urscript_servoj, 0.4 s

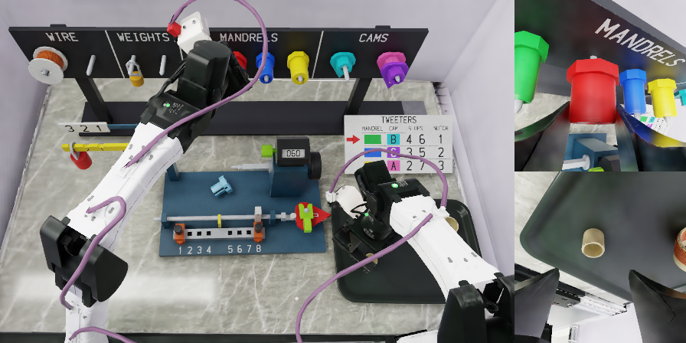R joints 11 88 59 -61 0 -33, 226 -283 77, 0 0 -100, 70 -71 0, 85. L joints -30 119 123 -30 -18 -42, 530 30 301, 89 -17 -43, 8 -86 50, 50. Camera -24 5 951, 46 -3 -89, -2 -100 3
servoj([0.1917, 1.5378, 1.0232, -1.0634, 0.0031, -0.5787]) # right
rq_move(1) # right
servoj([-0.5254, 2.0855, 2.1516, -0.5308, -0.3158, -0.7416]) # left
rq_move(107) # left

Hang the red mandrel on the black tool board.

servoj([-0.5070, 2.1437, 2.2301, -0.5484, -0.2943, -0.7311]) # left
rq_move(231) # left
